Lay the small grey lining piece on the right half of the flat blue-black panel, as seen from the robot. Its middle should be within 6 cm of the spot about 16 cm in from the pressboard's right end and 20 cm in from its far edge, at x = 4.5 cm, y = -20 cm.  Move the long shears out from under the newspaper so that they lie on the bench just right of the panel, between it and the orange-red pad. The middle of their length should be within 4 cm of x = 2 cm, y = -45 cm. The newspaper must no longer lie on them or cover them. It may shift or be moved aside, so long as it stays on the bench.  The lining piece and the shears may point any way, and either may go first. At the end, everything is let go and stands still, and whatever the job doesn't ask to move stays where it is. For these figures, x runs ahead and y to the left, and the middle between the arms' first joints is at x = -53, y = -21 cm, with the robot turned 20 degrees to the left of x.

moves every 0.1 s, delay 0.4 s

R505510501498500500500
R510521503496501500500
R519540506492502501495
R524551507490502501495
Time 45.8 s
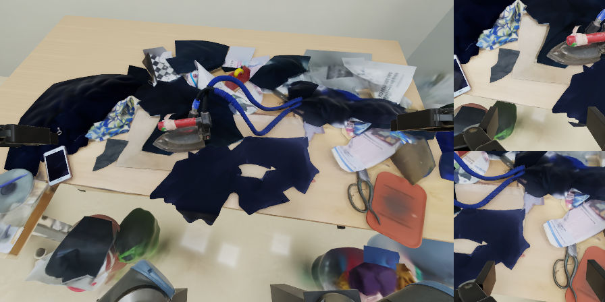C561 R589587313500587549600499500088 L405589307501588547600497502087

R529562508488502501491
R530564508488502500495
R531566509488503501491
R531565509488502501495
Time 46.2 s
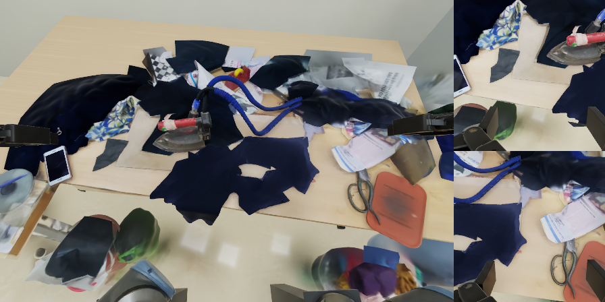C561 R595598315501591541600500499083 L405589307501588547600497502087

R531566509488502501491
R531566509488502501495
R531566508487503501491
R531566508487503501495
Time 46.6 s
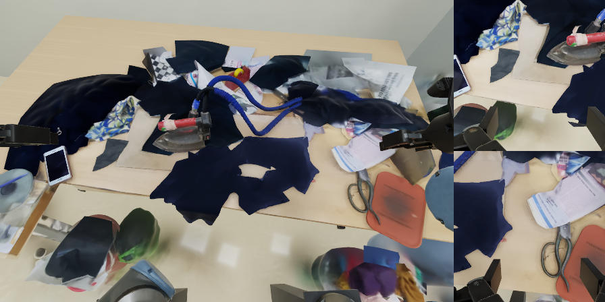C561 R606621318501596527600500496074 L405589307501588547600497502087

R528567507486503501491
R526567508487503501495
R520567506491502501495
R516565506496500500500
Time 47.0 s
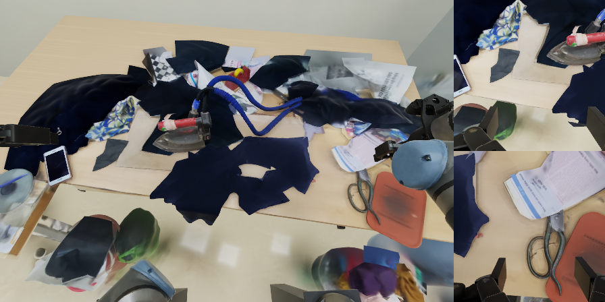C561 R618648321501600510600500492065 L405589307501588547600497502087

R509554502
R505543501
R501522499
R501510500
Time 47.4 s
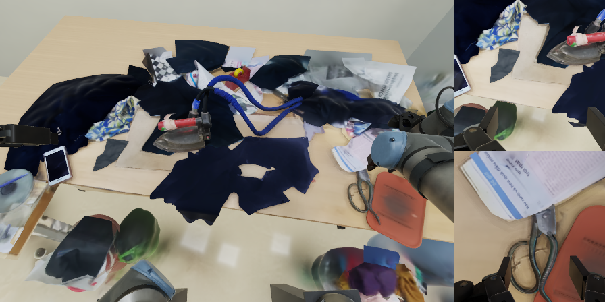C561 R625672324500600500600500490060 L405589307501588547600497502087

hold
hold
R501510502
R502520504501501500500
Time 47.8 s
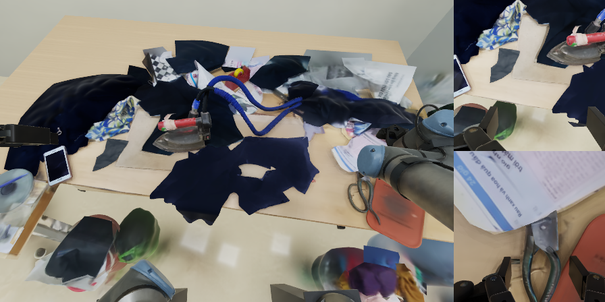C561 R625680324500600500600500491060 L405589307501588547600497502087

R502525504
R502521502
R500517500
R500515499
R500509499
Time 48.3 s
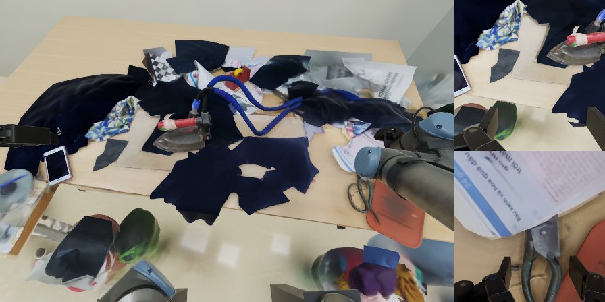C561 R626685325500600501599500490060 L405589307501588547600497502087

R500504500
hold
hold
hold
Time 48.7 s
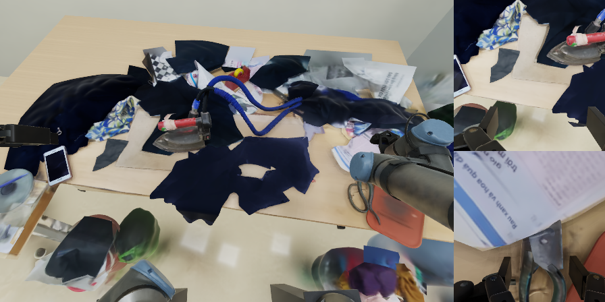C561 R626690325500600501599500490060 L405589307501588547600497502087

hold
R500500500500500500460
R500500500500500500460
R500500500500500500460
R500500500500500500460
R499496492497501500460
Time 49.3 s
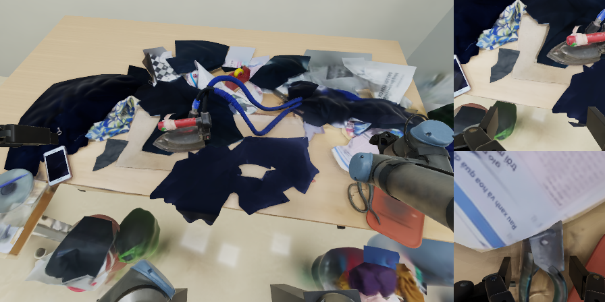C561 R626690325500600500599500490059 L405589307501588547600497502087

R498493485495501500460
R496493471496501500490
R495496465
R493498455
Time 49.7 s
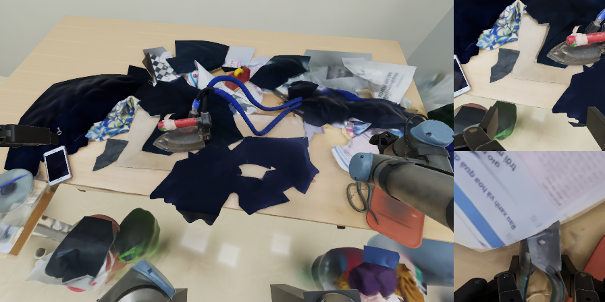C561 R626690324500600500599500490043 L405589307501588547600497502087

R493498454
R493498452
R494498453
R491498454
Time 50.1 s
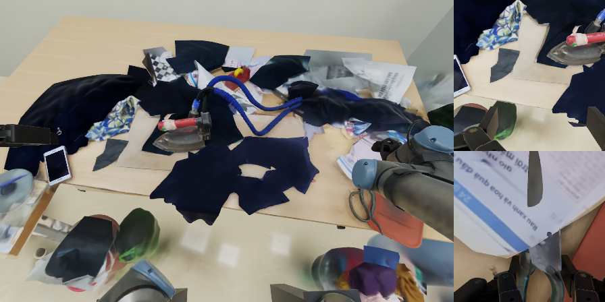C561 R624689313500600496599500489043 L405589307501588547600497502087

R487499454
R474499469
R462499484
R461499501
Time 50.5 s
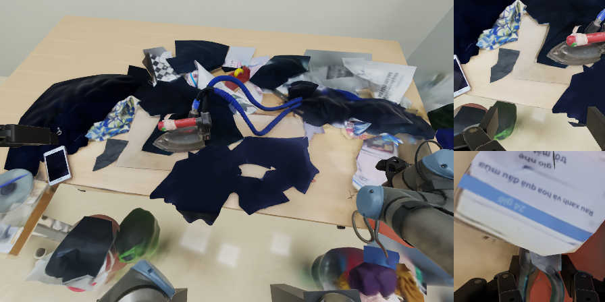C561 R621688293500600496599500489043 L405589307501588547600497502087

R467500505
R482500505
R491500502
hold
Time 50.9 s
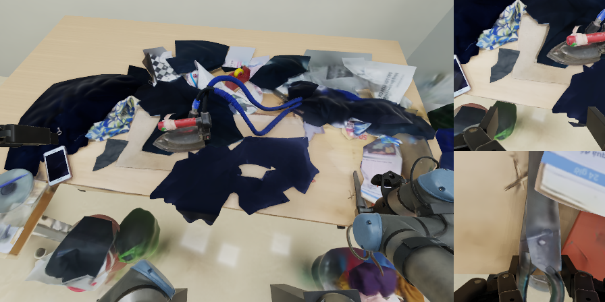C561 R609688288500600496599500489043 L405589307501588547600497502087

hold
hold
R497500512
R495500524
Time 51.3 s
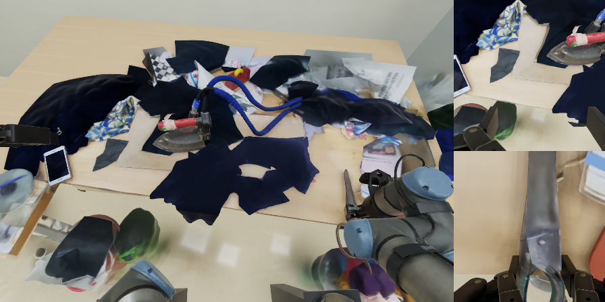C561 R606688289500600496599500489043 L405589307501588547600497502087

R491499544501499500490
R489499553502499500490
R488499559
R488500557502500500490
R491502544
R493504532
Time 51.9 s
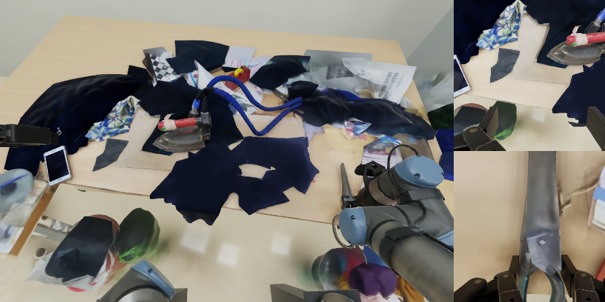C561 R603688304500600498599500490043 L405589307501588547600497502087

R497506519
R497507515
R499506507
R499503503
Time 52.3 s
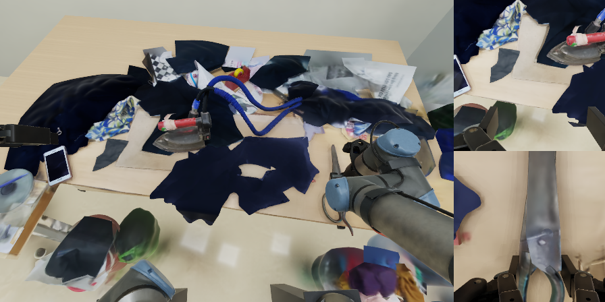C561 R600688318500600499599500490043 L405589307501588547600497502087

hold
hold
R500500501501500500526
R500499501501500500526
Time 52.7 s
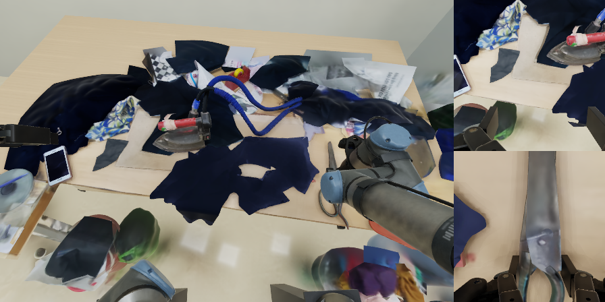C561 R599690321500600499599500490043 L405589307501588547600497502087

R500487500501500500526
R500475500500500500519
R504455499500500500506
R507444498
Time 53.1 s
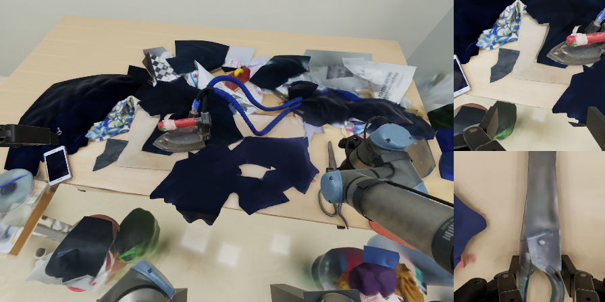C561 R599690321500600500599500490049 L405589307501588547600497502087

R521438491
R531440486
R542447481
R542451481
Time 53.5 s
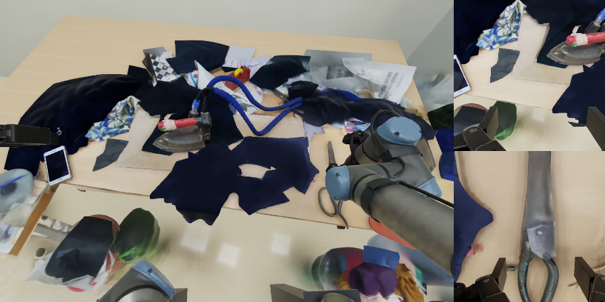C561 R600677321500600499599500490069 L405589307501588547600497502087

R536463484
R528471487
R514486494
R506493497
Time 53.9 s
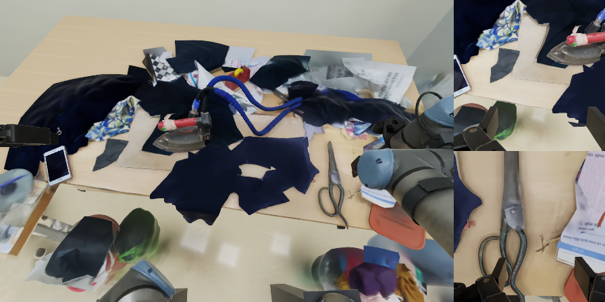C561 R614656314500600499599500490069 L405589307501588547600497502087

hold
hold
hold
L498508506499496499500
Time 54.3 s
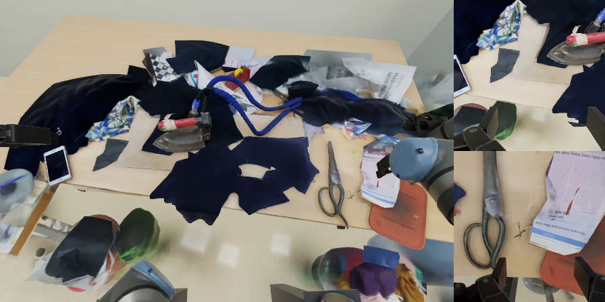C561 R620650312500600499599500490069 L405589307501588547600497502087

L495515513498492498500
L491530524495484496491
L488539531494479495491
L487548538492474493485
L486550541492473493493
L485552542492472493487
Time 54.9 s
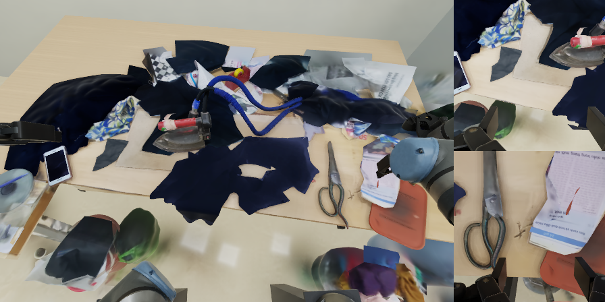C561 R620650311500600499599500490069 L404593311499589545599495511087

L485552542492472494493
L485551542492472493487
L485550543492472493493
L485551542492472493486
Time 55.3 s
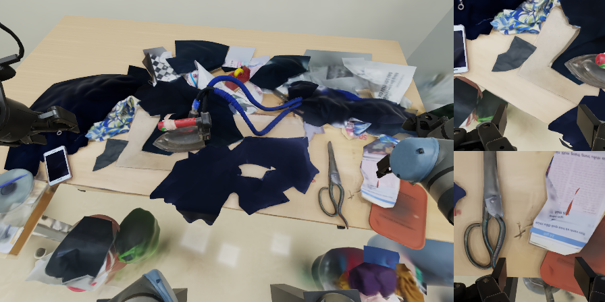C561 R620650312500600500599500490069 L398614327493594533587490548068

L485551542492472494493
L486551542492472493486
L485551543492471493494
L486550540492471493486
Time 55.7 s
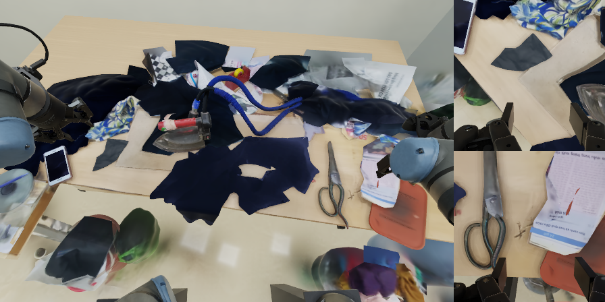C561 R620650312500600500599500490069 L393629340491597523568489573058

L487550538492472493493
L490550532492473494487
L491549529493474494494
L493553522495484496494
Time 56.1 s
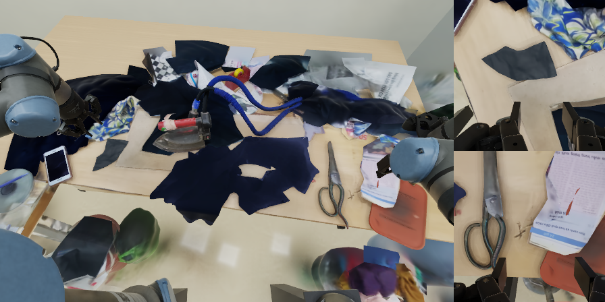C561 R620650312500600500599500490069 L388648355494599510537493593045

L493556519498493498500
L496549511
L499539506
L501521501
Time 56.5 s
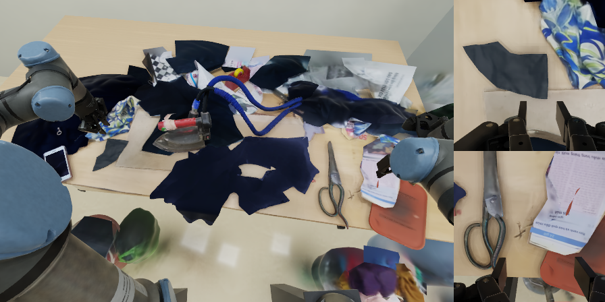C561 R620650312500600500599500490069 L384666366500600500506500600032

L500510500
hold
hold
hold
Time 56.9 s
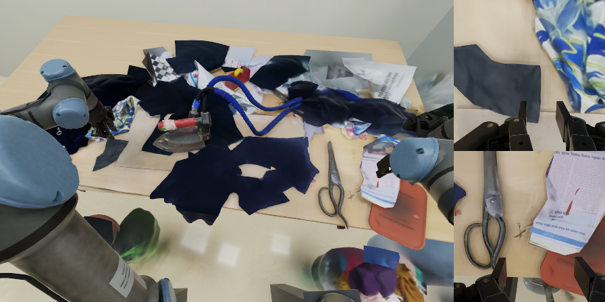C561 R620650312500600500599500490069 L383680369500600500506500600032

L501510498
L501518496499502500500
L501521496
L500517497
L500514499
L500514500
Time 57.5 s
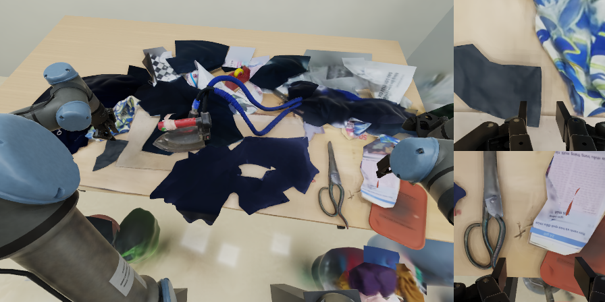C561 R620650312500600500599500490069 L383683369500600500506500600032

L500509500
L500504500
hold
hold
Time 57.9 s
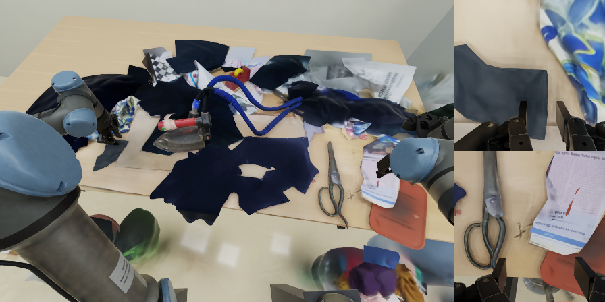C561 R620650312500600500599500490069 L383689368500600499507501600032

hold
L500500500500500500468
L500500500500500500468
L500500500500500500470
L500500500500500500485
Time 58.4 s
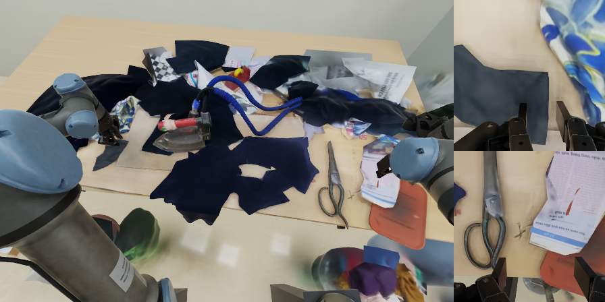C561 R620650312500600500599500490069 L383690368500600499507501600031

L499490498500500500491
L498481495500500500491
L496466491501500500491
L495458488
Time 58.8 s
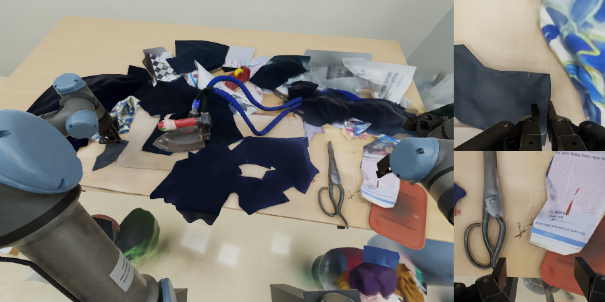C561 R620650312500600500599500490069 L383690368500600499507501600009

L497452484
L500451484
L505450482500506500491
L509450480500511500491
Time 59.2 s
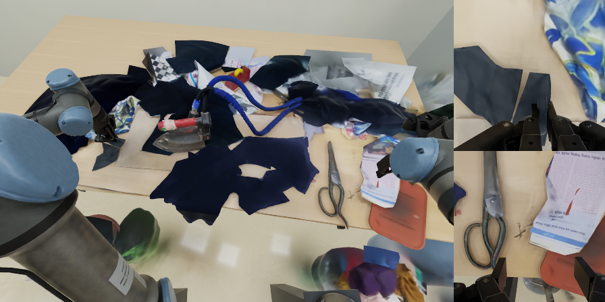C561 R620650312500600500599500490069 L382680365500600500507500600009

L514451479500516500491
L517454478500517500491
L516464482500515500491
L513472486500512500491
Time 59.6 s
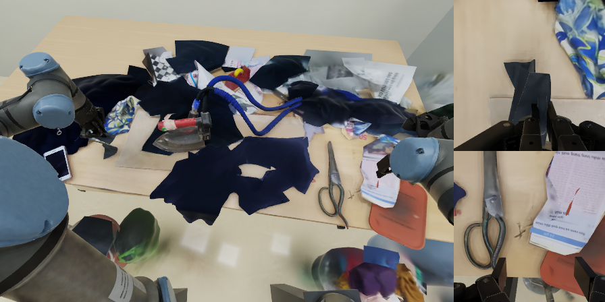C561 R620650312500600500599500490069 L384660358500600500516500599009

L507486493500505500491
L503493497
L500499500
hold
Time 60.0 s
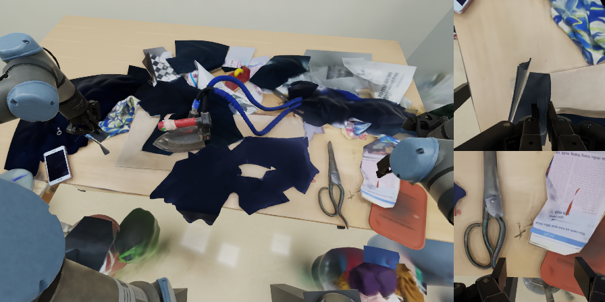C561 R620650312500600500599500490069 L389648352500600499532501595009

hold
L511499496500504500491
L522499492500507500491
L542499486500513500491
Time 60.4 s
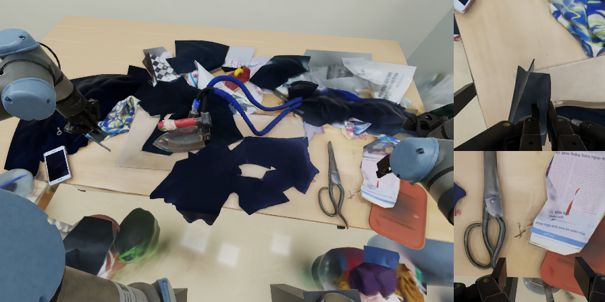C561 R620650312500600500599500490069 L389647352500600499533501594009

L552499482500515500491
L564498479500519500491
L566498479500520500491
L569499481500522500491
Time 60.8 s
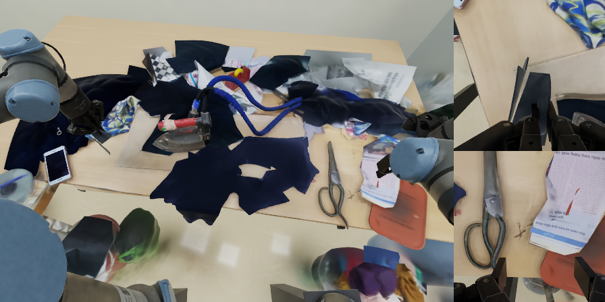C561 R620650312500600500599500490069 L396647349500600499540501592009

L568500483500522500491
L570501487500522500491
L570502490501522500491
L571503496500519500491
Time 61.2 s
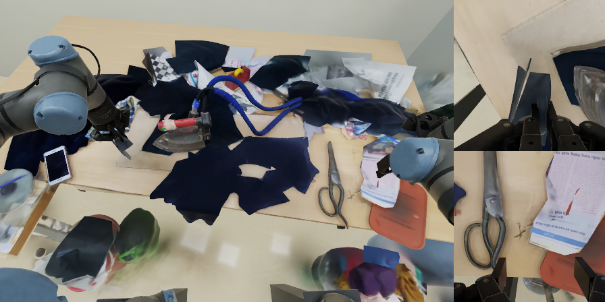C561 R620650312500600500599500490069 L422646341500600499564501577009

L571504500500517499491
L571506508500514499491
L570508512500515499491
L568508519500515500491
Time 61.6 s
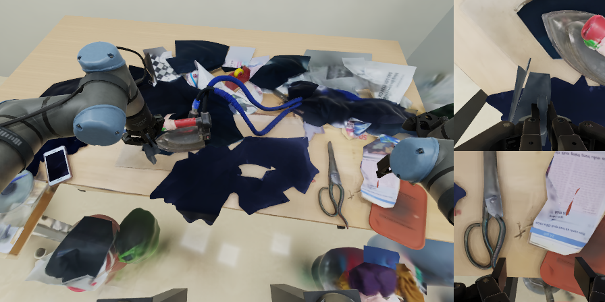C561 R620650312500600500599500490069 L447647338500600500581500558009

L568509522500515500491
L567511520500515500491
L566513517500514500491
L563514512500509500491
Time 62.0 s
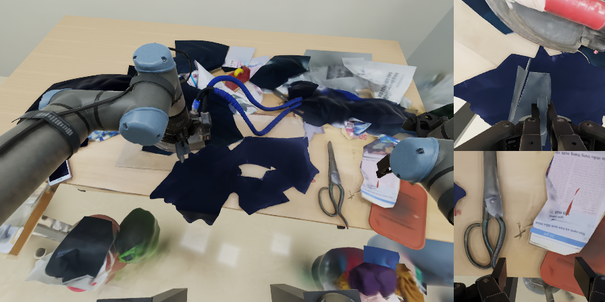C561 R620650312500600500599500490069 L469649342500600500590500544009

L561516509500504500491
L558518504
L558519502
L556522500
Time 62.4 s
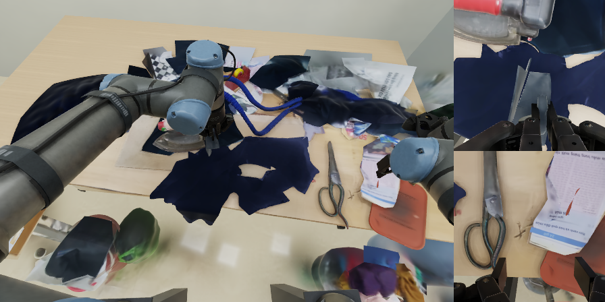C561 R620650312500600500599500490069 L496654349500600500596500529009

L554524500
L550528499
L548529500
L547531500
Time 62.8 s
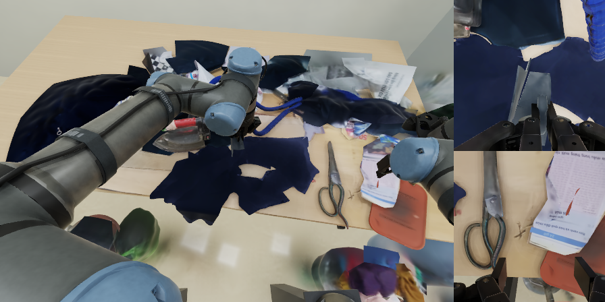C561 R620650312500600500599500490069 L514659350500600500596500528009

L546532500
L546533499
L545533499
L540527500
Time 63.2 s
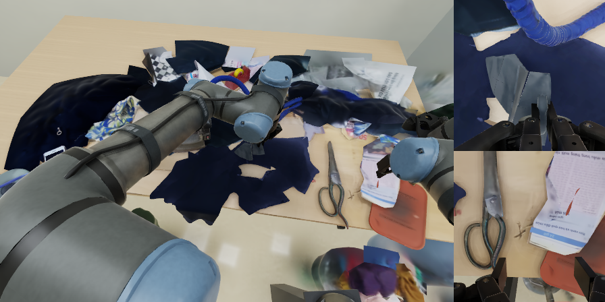C561 R620650312500600500599500490069 L533671350500600500596500528009

L534522500
L526516500
L522514499
L518511499
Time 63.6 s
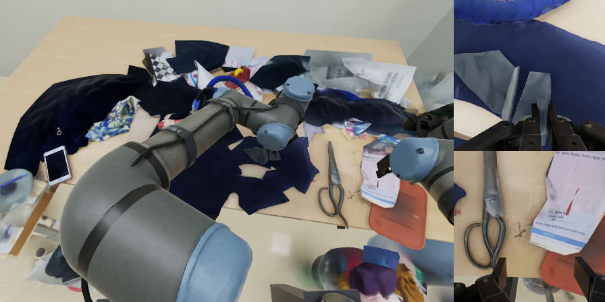C561 R620650312500600500599500490069 L547680350500600500596500528009

L518510499
L512507499
L506504500
hold
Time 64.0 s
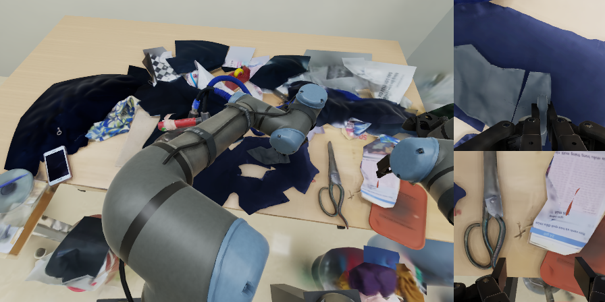C561 R620650312500600500599500490069 L556685350500600500596500528009

hold
hold
hold
L500501499500500500523
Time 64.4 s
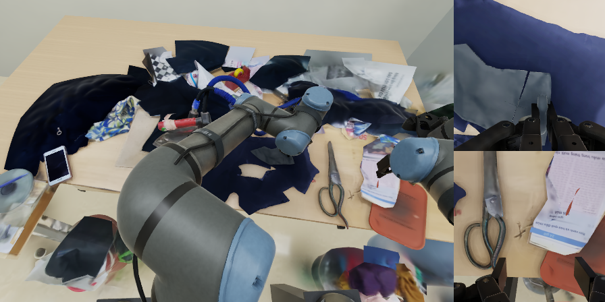C561 R620650312500600500599500490069 L559686350500600500596500528009

L500500500500500500523
L500489500500500500523
L499478500500500500512
L496460499
L493449499
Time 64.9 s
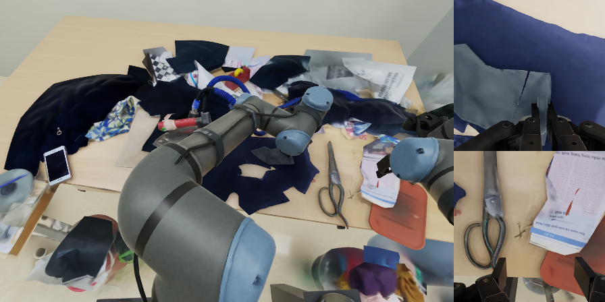C561 R620650312500600500599500490069 L559687350500600500596500528019

L488442498
L484443497
L484454497
L487464498
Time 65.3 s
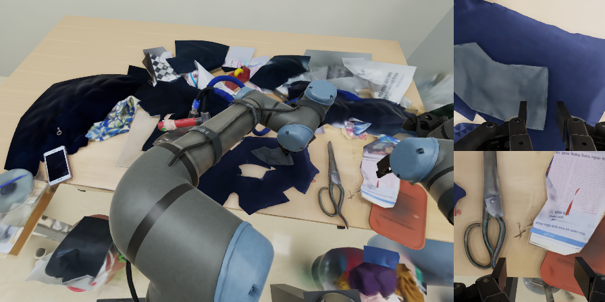C561 R620650312500600500599500490069 L557673349500600500596500528032

L493480499
L497490500
L499498500
L500498500
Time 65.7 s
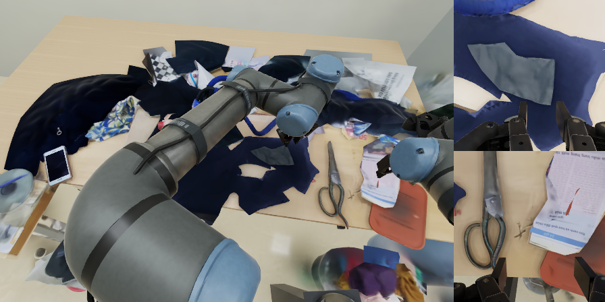C561 R620650312500600500599500490069 L552658348500600500596500528032

L500498500
hold
hold
hold
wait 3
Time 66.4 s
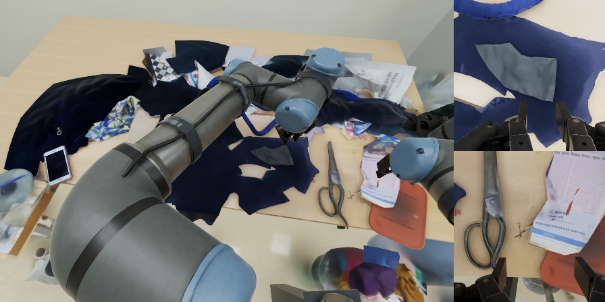C561 R620650312500600500599500490069 L552657348500600500596500528032

hold
hold
hold
hold
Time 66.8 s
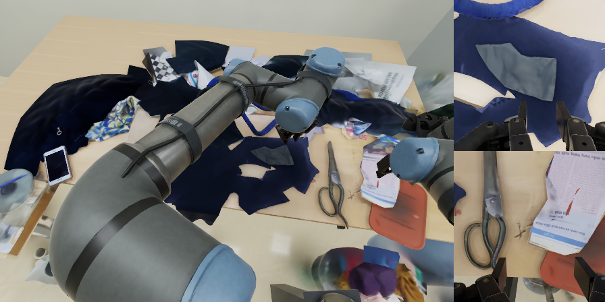C561 R620650312500600500599500490069 L552657348500600500596500528032

hold
hold
hold
hold
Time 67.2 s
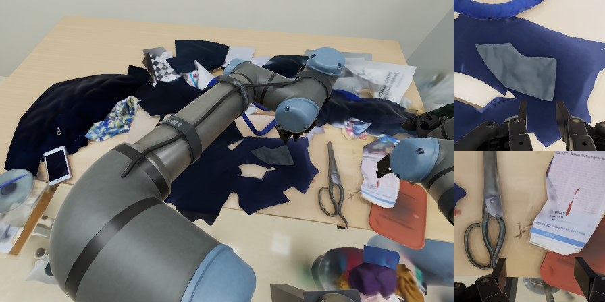C561 R620650312500600500599500490069 L552657348500600500596500528032

hold
hold
